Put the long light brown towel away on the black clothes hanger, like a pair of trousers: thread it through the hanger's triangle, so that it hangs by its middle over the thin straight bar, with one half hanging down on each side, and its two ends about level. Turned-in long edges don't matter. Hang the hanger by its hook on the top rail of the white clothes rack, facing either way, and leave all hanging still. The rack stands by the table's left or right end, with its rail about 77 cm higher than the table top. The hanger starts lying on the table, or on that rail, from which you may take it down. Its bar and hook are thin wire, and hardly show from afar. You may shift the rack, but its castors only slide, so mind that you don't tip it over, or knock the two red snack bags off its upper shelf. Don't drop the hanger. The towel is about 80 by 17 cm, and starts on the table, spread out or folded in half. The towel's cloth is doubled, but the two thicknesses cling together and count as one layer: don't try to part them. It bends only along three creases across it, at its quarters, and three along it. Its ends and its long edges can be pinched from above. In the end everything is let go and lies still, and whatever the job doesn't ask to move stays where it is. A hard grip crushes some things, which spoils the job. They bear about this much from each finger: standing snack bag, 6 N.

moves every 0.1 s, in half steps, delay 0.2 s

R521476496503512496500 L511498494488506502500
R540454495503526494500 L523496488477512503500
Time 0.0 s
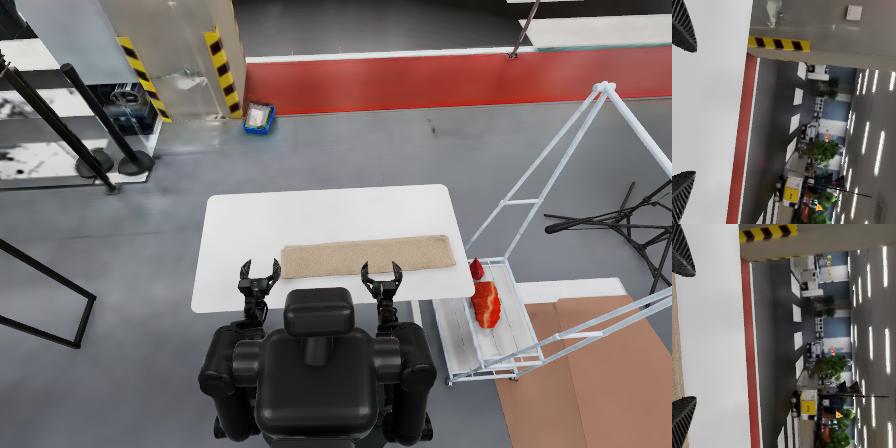C559 R543815397499512599600504500096e547783249 L427816401502511599599486500096e433787252

R527458495504520495500e523496493 L518484491484510504500e439490486
R524456494504520495500e523498497 L520488490483510502500e425490494
R537450492505524493500 L530496484475514504500
R525456496504518495500 L524488490482510505500
R529460494503522496500e516502505 L519484493484510504500e442494519
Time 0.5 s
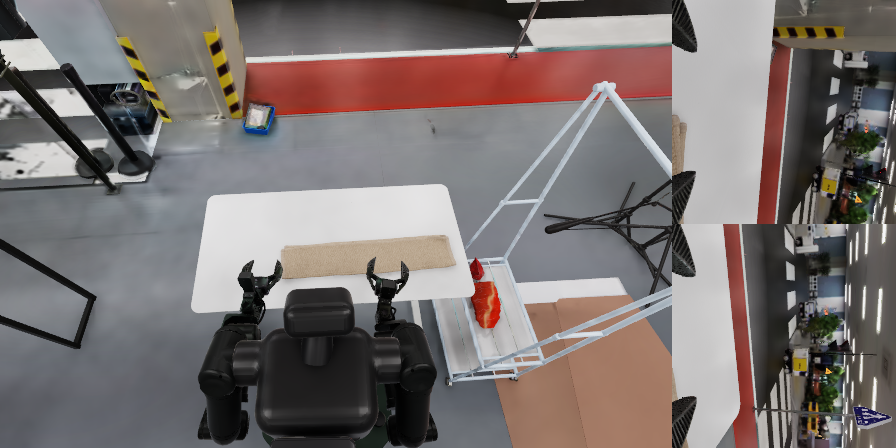C559 R554803395522507597598498478096e550782248 L433817397511532594599487493096e421785251

R539448493504528495500e523504510 L523488488477512503500e432496533
R522452500506516495500 L518484495485512506500
R524454499506518495500 L519480497486512503500
R539450493506528495500e511510521 L522490491477512503500
R528454497505522497500e529510526 L513480500487508505500
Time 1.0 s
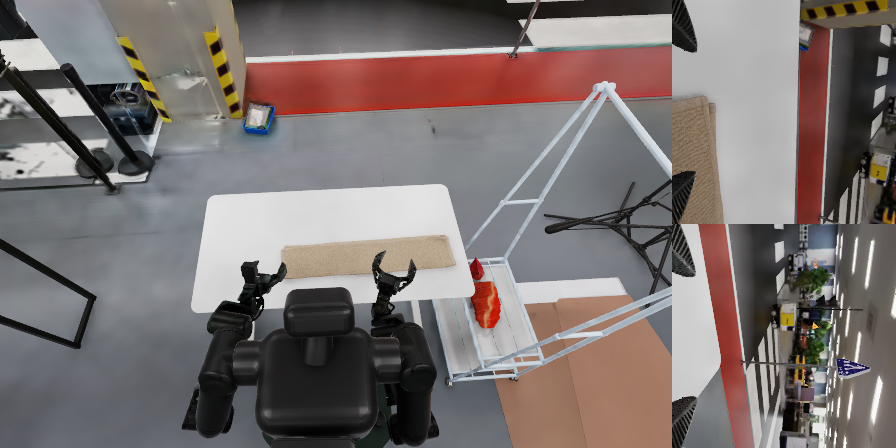C559 R562794394540504592592495460096e551783249 L438816394518547586598487487096e412785256

R523452501504518495500 L514478502487508505500e486510559
R537446497505524493500 L520488492477512503500e490512582
R529454499506520495500e518510531 L511480503484510504500
R530454498505522497500e529512539 L512478505486508503500
R537444497505524493500 L522484495479512502500e499502595
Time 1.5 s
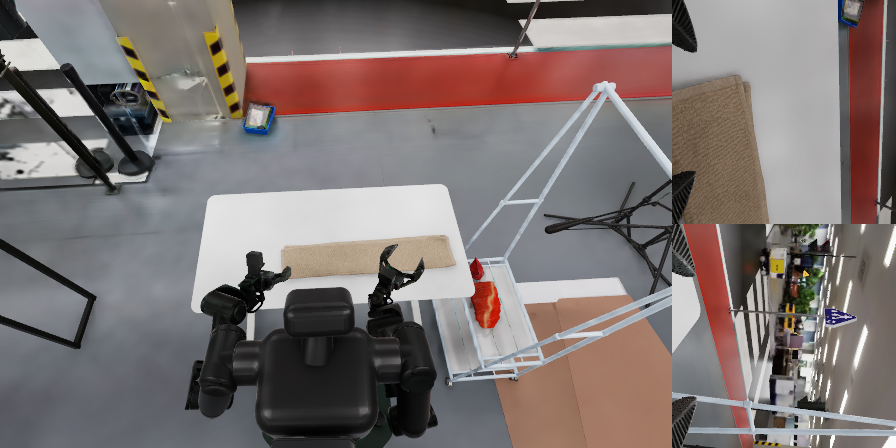C559 R572783392560498580580493440096e551786255 L443815390524564573597487479096e409787271

R527450500506518495500 L515482503486508503500e471490578
R530454498506522495500 L504488503483508506500
R542446494506528495500e521512559 L515494494476512506500
R533456499505520497500e539506554 L511494499479510504500e442462571
R529446503507518492500 L512496498478510505500e429446568
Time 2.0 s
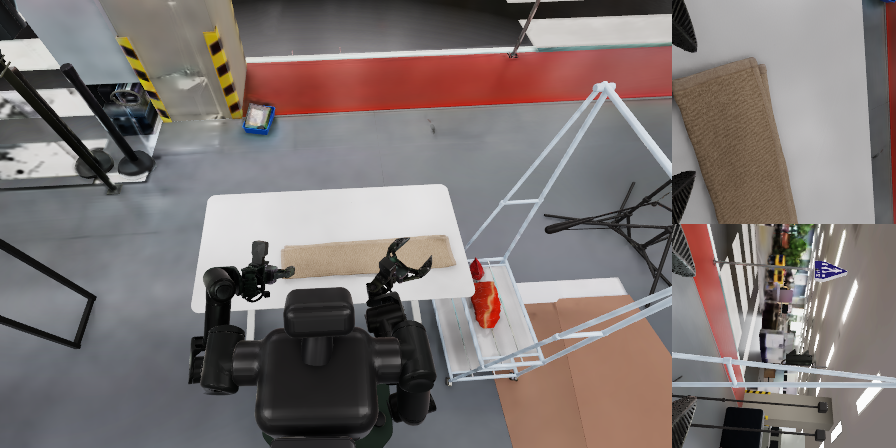C559 R583771389578492562562491422096e553788266 L450812387529578556595484473096e404785291

R538444496505526493500 L515498490474512507500
R530456498504522495500e510504554 L512500494480510506500
R534454496506522495500e513502556 L513498495482510505500e453440558
R539444498505526493500 L521496489475512504500e454428569
R534454496506522495500 L509496495481510507500
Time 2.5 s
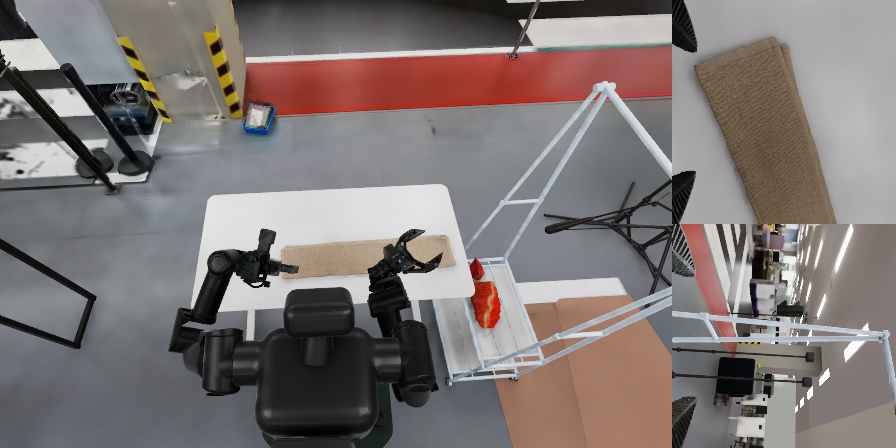C559 R590760388587486548547492412096e556790278 L454811385532587539593480468096e393775306

R534454496506522495500 L500498504494504505500
R544450493503528494500 Le480474508
R534454496505522497500 Le474472502
R534454496507522496500 L496498500
R543448491505528493500
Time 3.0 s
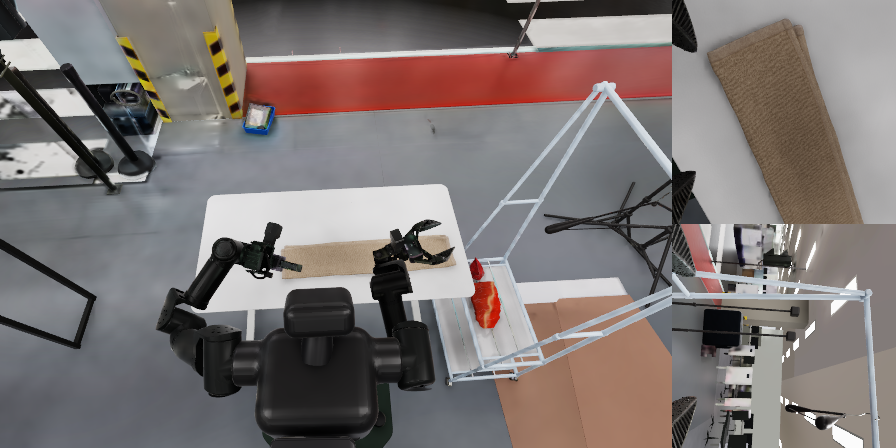C559 R600747387594479526525494403096e555789293 L456811384531591528591479466096e386764315

R536456495504524495500
R534456496504522495500 Le485482501
R535456493504524495500 Le483480502
R535456493506522495500e490484550 L495500503
R521474498503512496500e486492530
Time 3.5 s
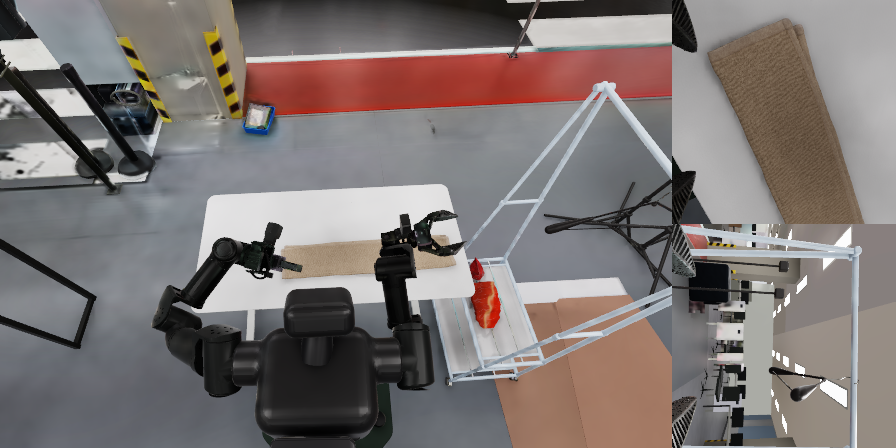C559 R608737385596474506505496400096e554787304 L457811383532591528591479465096e384762316

R515484499502510499500
R516480496502512499500
R518478495504512498500
R516482496504510498500
R512484498501508497500
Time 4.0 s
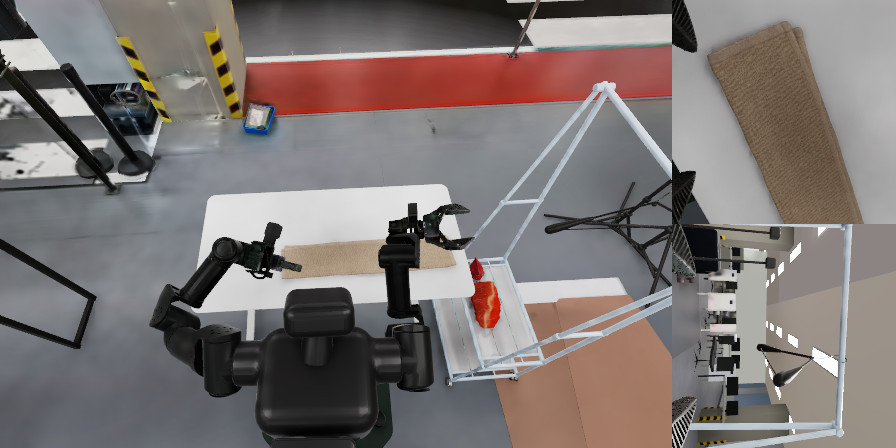C559 R614731384596471494493498400096e553784312 L456811383531591528591479465096e383761316

R512484496501508497500
R512486496502508499500e489494514 Le491490500
R512488496502508499500e488494515 Le491490500
R509492500
R506494499
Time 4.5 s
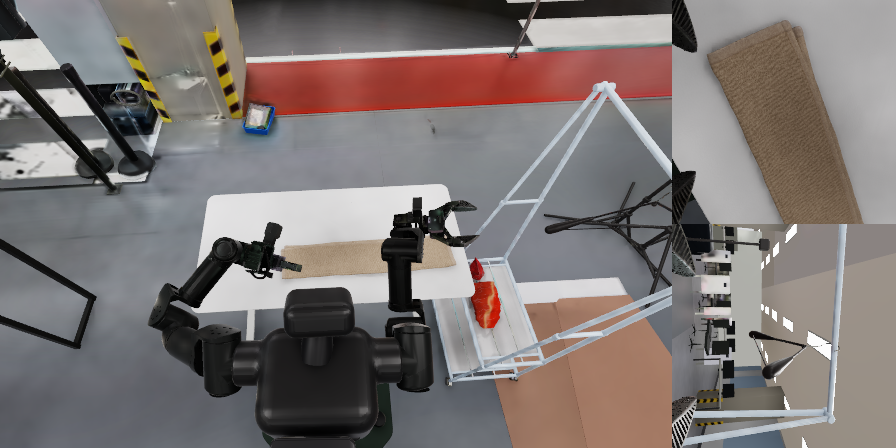C559 R617727383594469486485500401096e553782316 L456811384531591528591479465096e382760316

R502498499
hold
hold
hold
hold
R524480494500500500460 L477510503502500499460
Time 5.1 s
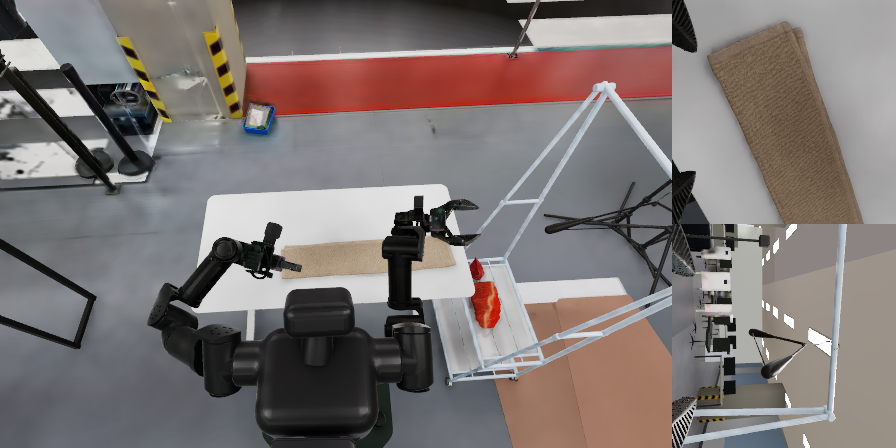C559 R617726383594470486485500401096e553782318 L456811383531591528591479465096e382759316

R546460490501498502460 L454520506502500499460
R554448483501498502460 L442528505498498501460
R532466488501498502475 L463520503498498501460
R532466488503498501490 L463518503498498501476
R545458490501496502500 L453524504500500500487e475480482
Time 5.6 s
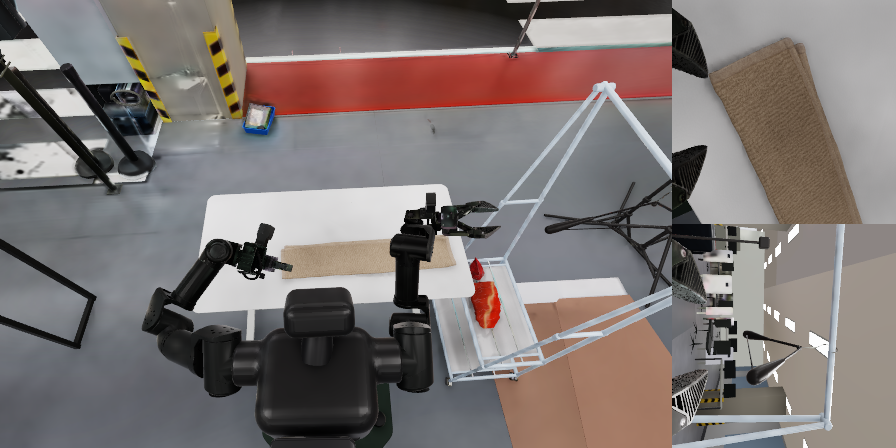C559 R625720382595470487486499401056e557780319 L449814385531590529591480465056e379758312

R556448482501496502500 L440528506500498500495e470474477
R534466487 L460518501
R534466487503498501500 L463518499
R546458492 L452524502
R553446481504498503500 L439530504
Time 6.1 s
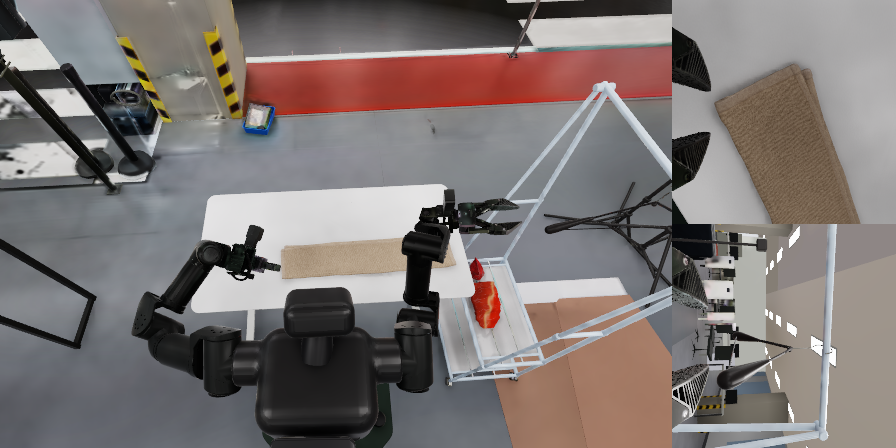C559 R635711380595472491490499401050e563778322 L439819386532590529591479465039e375755309

R532466488 L464520500e484478490
R534464487503498501500 L487508497e487478497
R545458490499496503500e545474508
R555446481501498502500e551468512
R535462484
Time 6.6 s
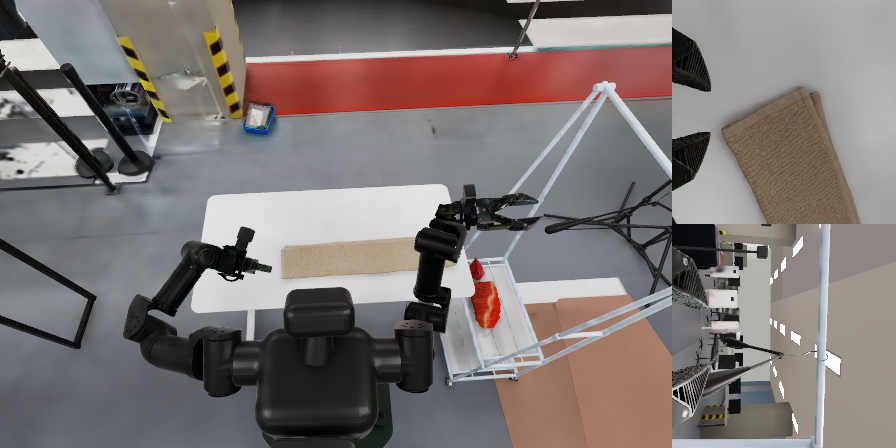C559 R647701378597475495494498400050e570772325 L430823387531591529592480465039e371751306

R532468483503498501500
R544464484501494502500
R549454473503496501500
R531472482 Le494488501
R522484477501498502500 Le494486501
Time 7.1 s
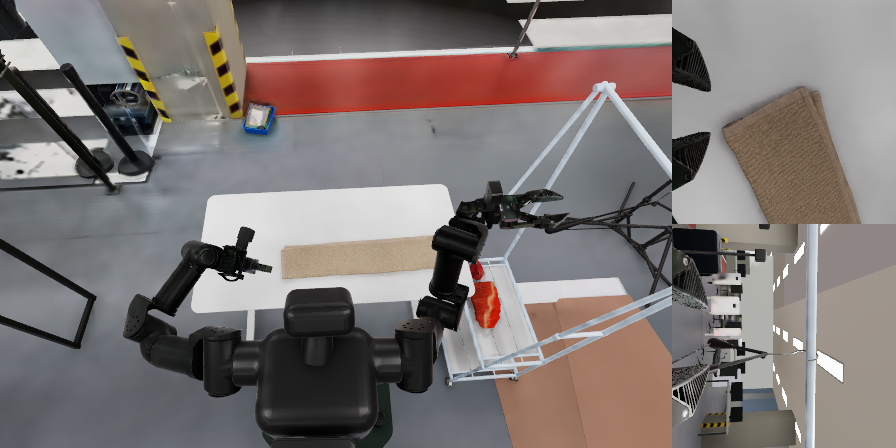C559 R657692375597475497497499400050e578767326 L430823387531591529591479465039e371751306

R522492477500496504500
R520490469501496502500
R518494477
R514496479501498502500
R511496487
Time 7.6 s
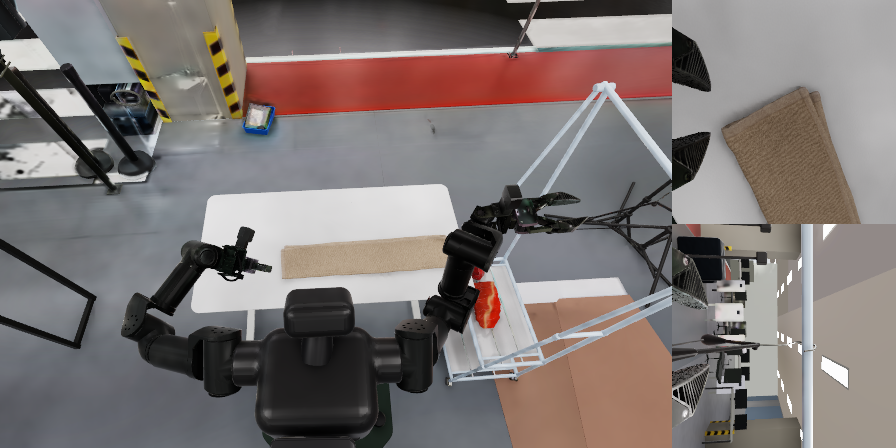C559 R663688369597477500500499400050e583765326 L430823387531591529591480465039e371750306

R510494488
R508496489
R508496489500498500500
R508496489498496501500
R506498490
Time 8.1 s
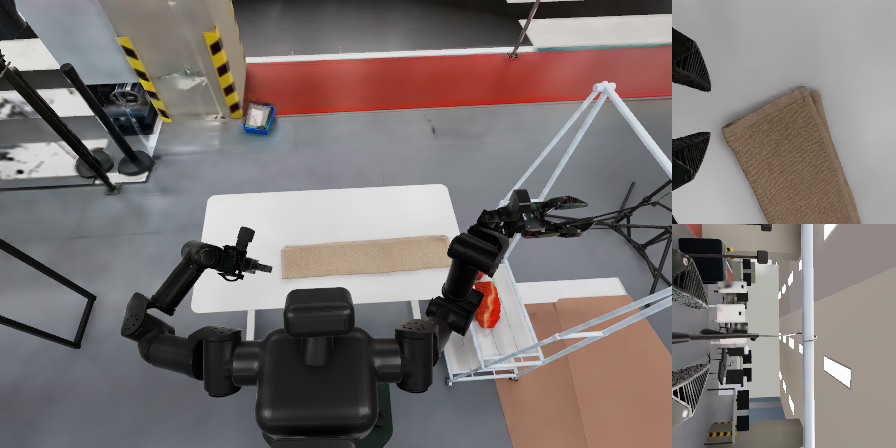C559 R666688366598478501501499400050e585764324 L430823387531591529591479465039e371749306

R502498495
hold
hold
hold
R529496503500500504480
R559492506500500509480
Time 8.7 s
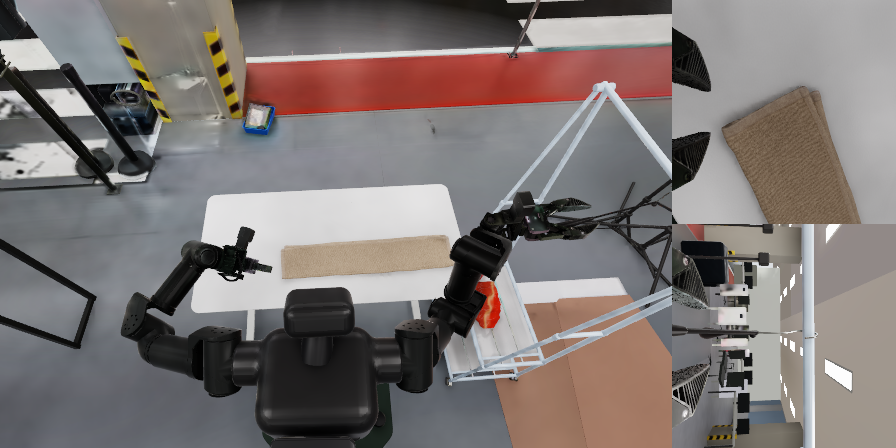C559 R667687364598479502502499400050e586764324 L430823387531591529591479465039e371749306

R545492499502502508485
R540492499503502505494
R545492504501500506500
R547492500502500508500
R527494500
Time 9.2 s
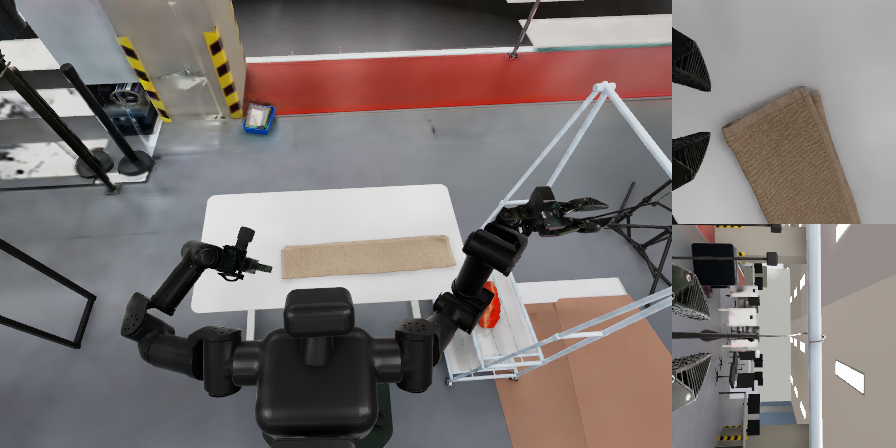C559 R677686366599484503502499400030e590759326 L430823387531591529591479465039e371749306

R522496500
R523496501499500503500
R524496499500500504500
R519496502
R516498501502500504500
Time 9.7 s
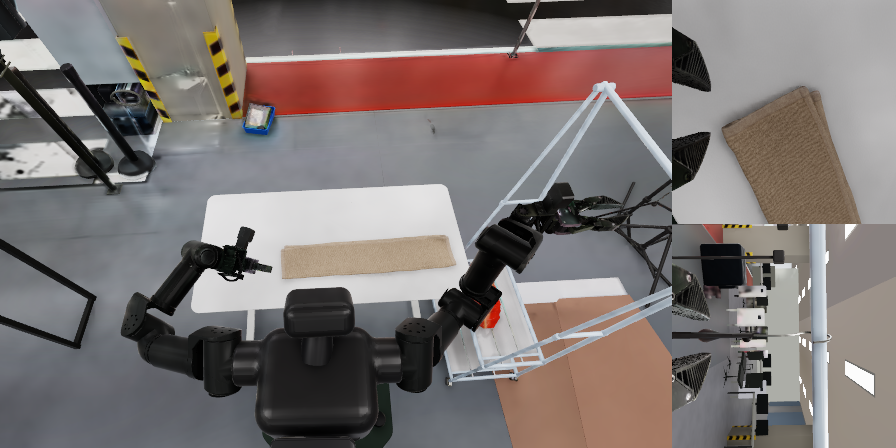C559 R684685366599488503503500400030e593754327 L430823387531591529591479465039e371749306

R516498501
R516496501
R516496501499500503500
R510498502
R504496500
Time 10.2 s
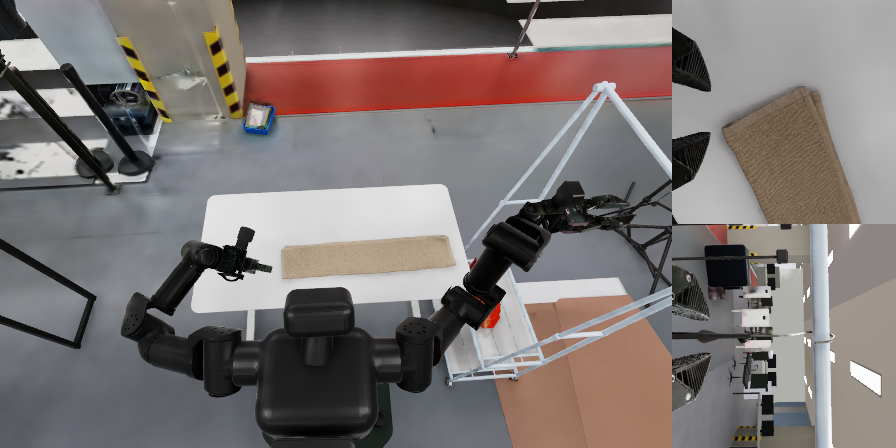C559 R689685366600491503503500400030e594752327 L430823387531591529591479465039e371749306

hold
hold
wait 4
R498500501500500500470
R498500501500500500470
R500502500500500500480
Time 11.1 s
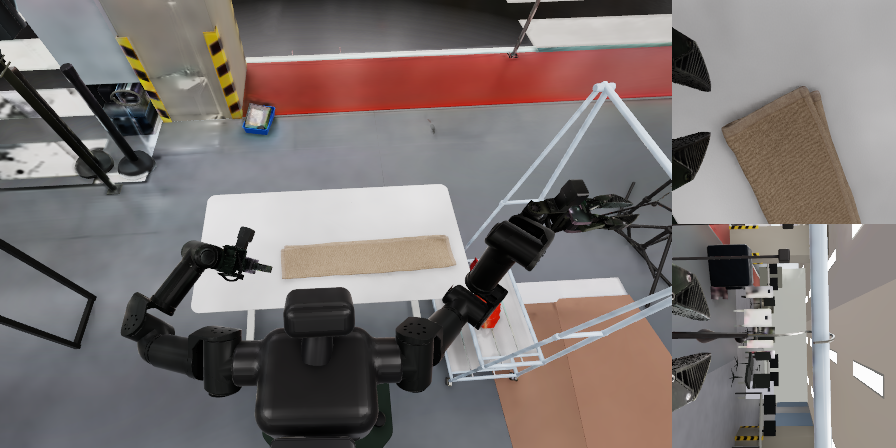C559 R689684366600491503503500400025e595751328 L430823387531591529591479465039e371749306

R500502500500502500495
R500500500500502500495
R500500500500500500495
hold
hold
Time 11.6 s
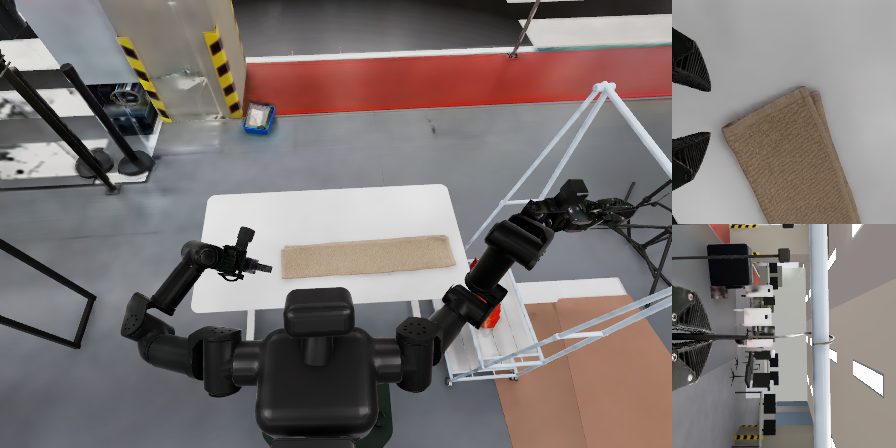C559 R689684366600491502502500400005e595750327 L430823387531591529591479465039e371749306

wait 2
R506482499500500496495
R511464499501500493495
R527452500501500488495
R537448501501500484495
R552464500501502484495
R562478502499500485495
R560518498497500490495
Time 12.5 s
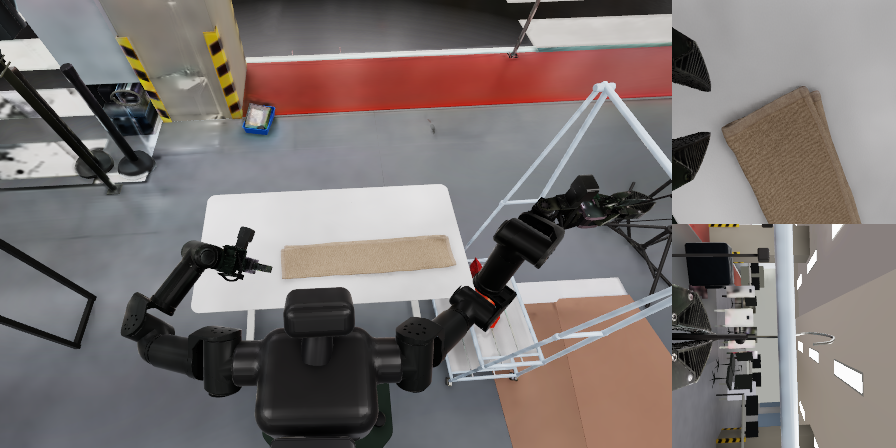C559 R697674367598480502503501400005e599748324 L430823387531591529591479465039e371749306

R551544494498502492495
R531568500
R516578501
R510570502
R484560499
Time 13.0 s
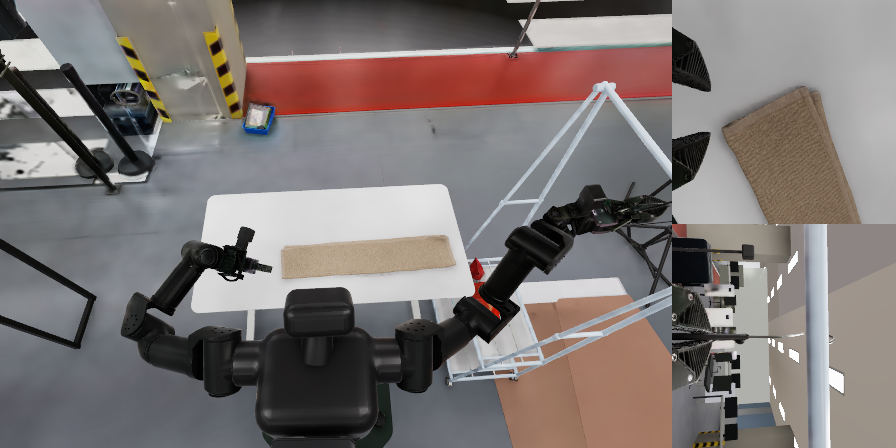C559 R707684367596474503503500400005e600754318 L430823387531591529591479465038e371749306

R460554496
R463534499
R456520498
R438514494
R428514499
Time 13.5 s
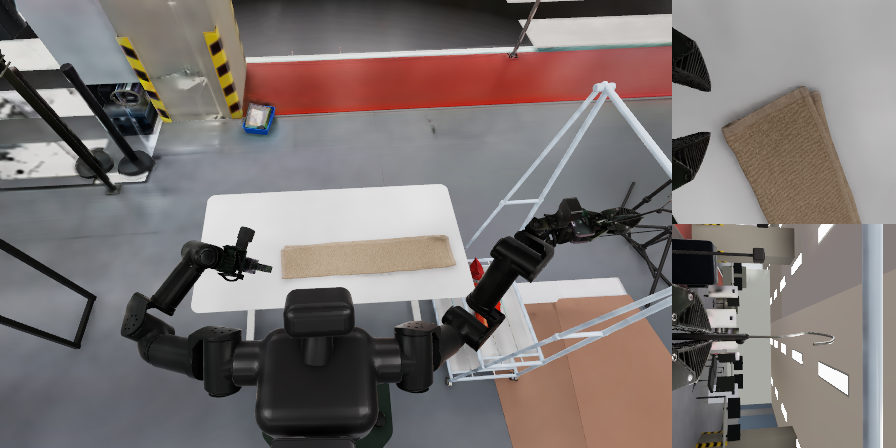C559 R701695367597474503503500400005e595763315 L430823387531591529591479465038e371749306

R450510503
R450508508
R438510507500498500495
R426512513
R452506507
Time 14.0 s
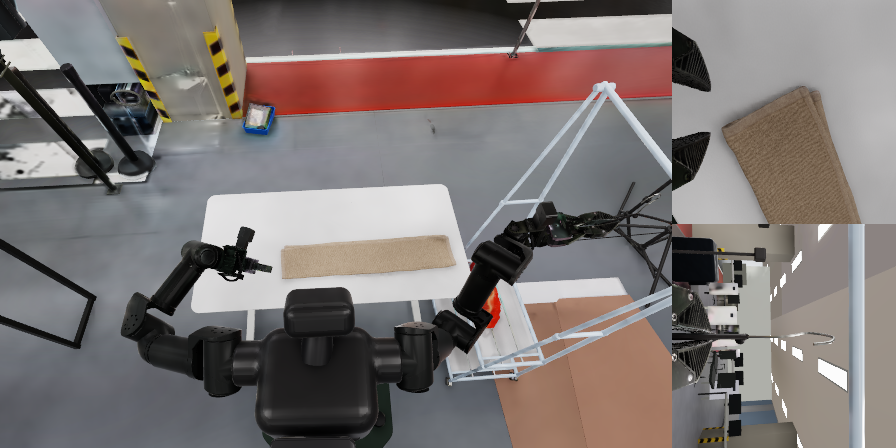C559 R686698366597474502502500400005e588769314 L430823387531591529591479465038e371749306

R453506518500490500495
R442508523499486503495
R431508531499482503495
R453504522500488500495
R453504522500490500495
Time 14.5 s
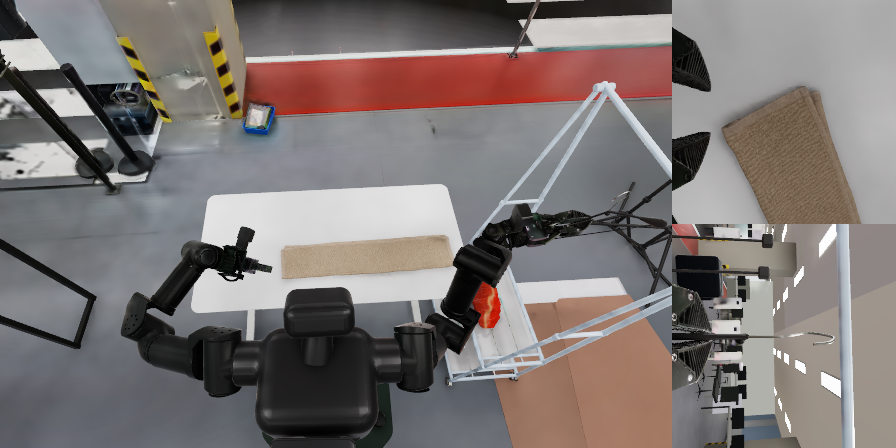C559 R670701371596476511511500401005e582774313 L430823387531591529591479465038e371749306

R440508528499486503495
R430508534501484502495
R453504522500490500495
R452506525498488501495
R440506528501486502495
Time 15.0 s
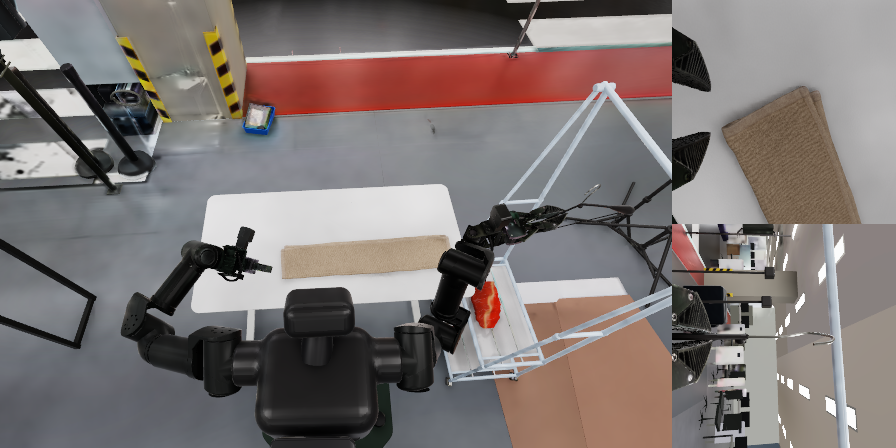C559 R658703376595477520520500402005e577777313 L430823387531591529591479465038e371749306

R430508534501484502495
R454506524498488501495
R453506522498488501495
R441508526501486502495
R428508535501484502495
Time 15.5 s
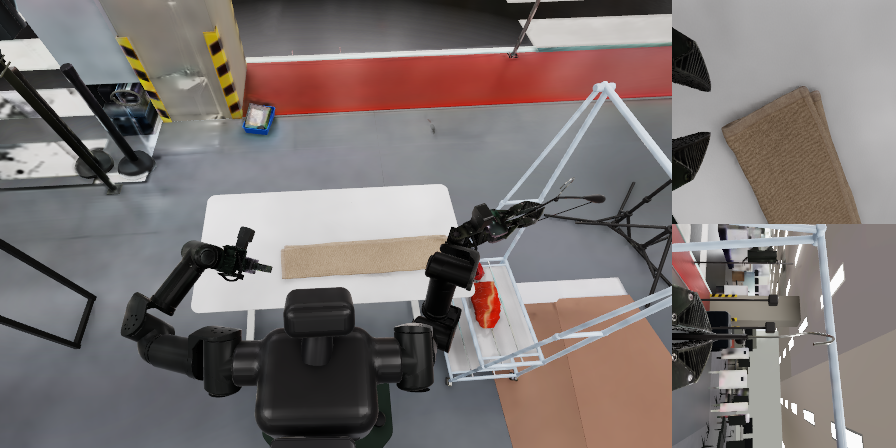C559 R645705382593479530530499405005e573779313 L430823387531591529591479465038e371749306

R451506523499490503495e499502498
R451506523499488503495e502502495
R444504522500486500495
R432510530500484500495
R455510521500490500495
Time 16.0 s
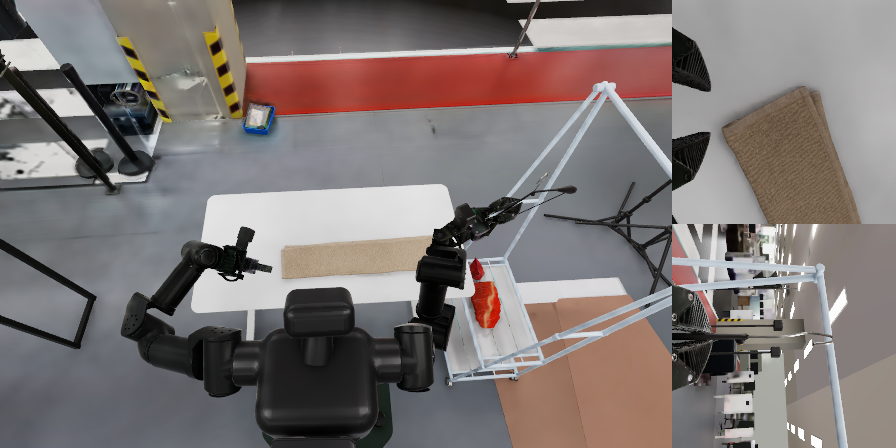C559 R630707389589481541542500409005e569780313 L430823387531591529591479465038e371749306

R455514521498488501495
R442520523499484503495
R431526527499482503495
R458518515501490502495e507504483
R462522513498488501495e516506474
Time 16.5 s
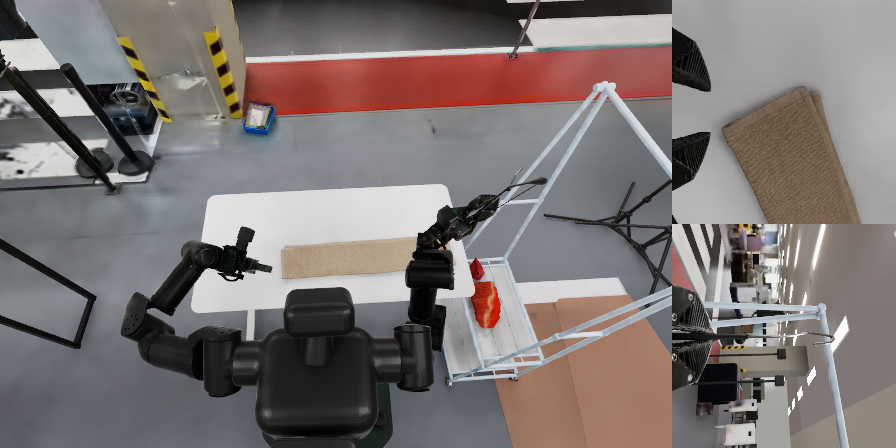C559 R618711394584482551552500414005e566782311 L430823387531591529591479465038e371749306

R454530515497484499495
R440540520498480501495
R462528513498488501495
R465532511498488501495e517504467
R455540512498484501495e524504451
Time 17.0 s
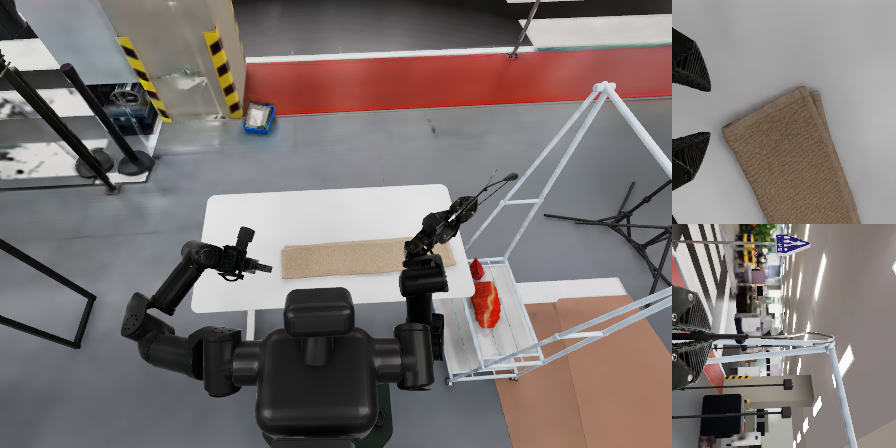C559 R605719399577484562562500422005e566785302 L430823387531591529591479465038e371749306

R448554513496482500495
R466536508498488501495
R466538508496488500495
R456546511498484501495e525496453
R447558511496482502495e530494444
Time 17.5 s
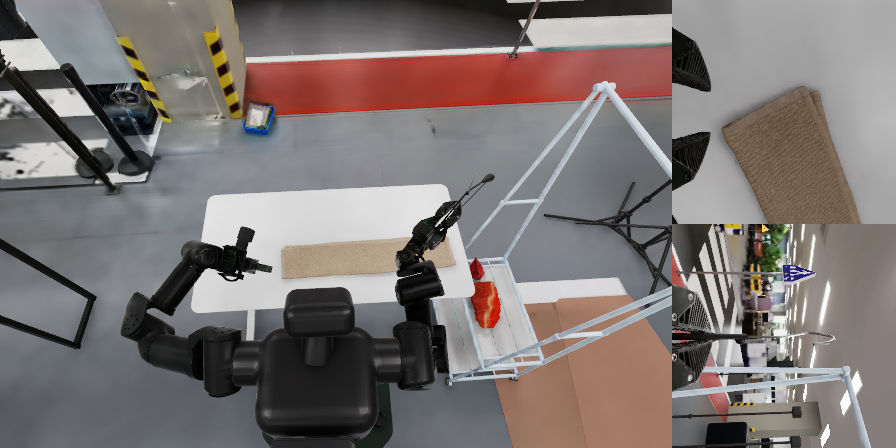C559 R596727401570486570571500429005e568786293 L430823387531591529591479465038e371749306

R466544508495488498495
R464542509496486500495
R455548510498484501495
R449560510496482502495
R466544508496488500495
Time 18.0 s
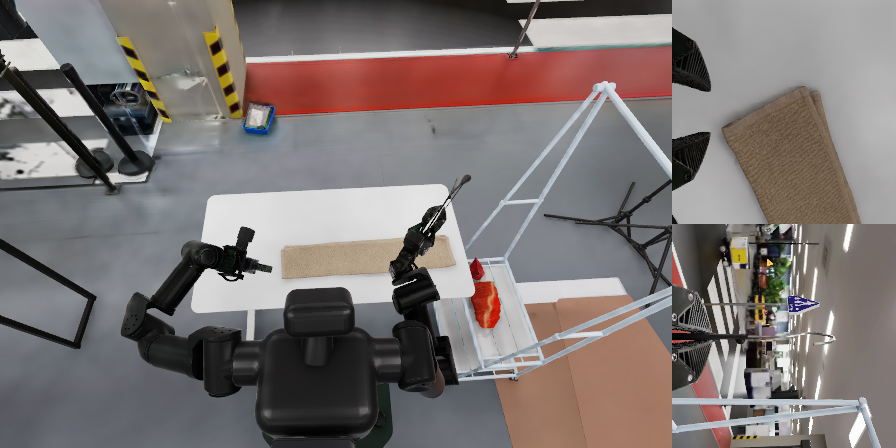C559 R586737404560487579580501440005e573786283 L430823387531591529591479465038e371749306

R469542505497488499495
R456548507498484501495
R449566506494482501495
R466544504496488500495
R468542503497488499495
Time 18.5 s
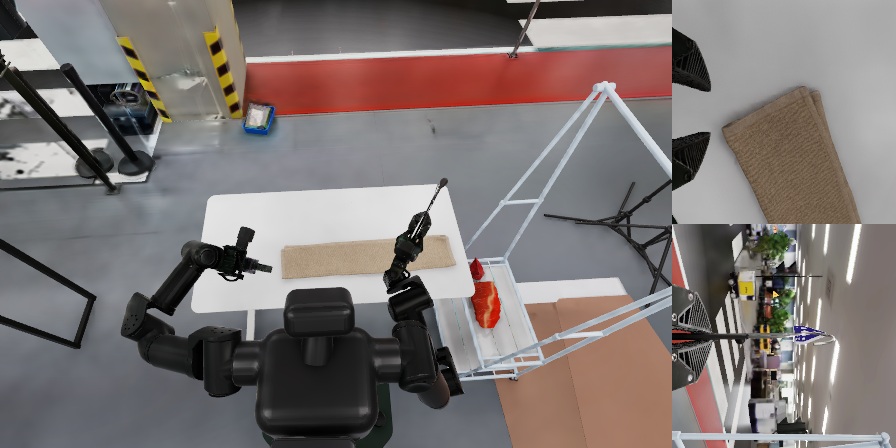C559 R574751406547489588588501453005e574785274 L430823387531591529591479465038e371749306

R459548503500484500495
R452566502496482502495
R469546500496488500495
R469542500497488499495
R460548501502484499495
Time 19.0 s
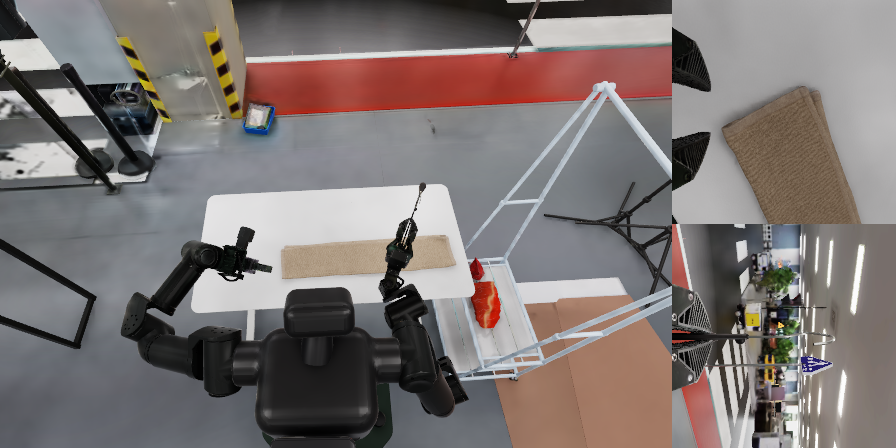C559 R566761406537491592593501463005e575783268 L430823387531591529591479465038e371749306

R453566500497484499495
R468546499497490499495
R467542497500488500495
R460550496500484500495
R455568496497484499495
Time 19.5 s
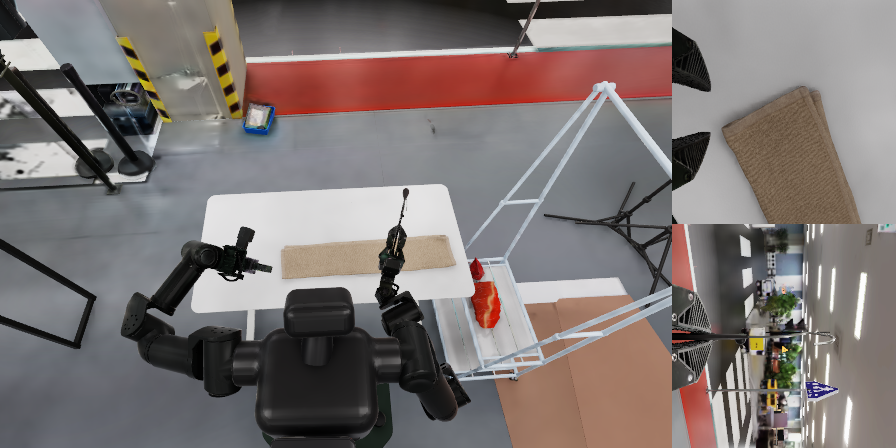C559 R557772406526490596597501474005e576782265 L430823387531591529591479465038e371749306

R471544497499490498495
R469544496497488499495
R459548494500484500495
R456564493499484498495
R470546495499490498495
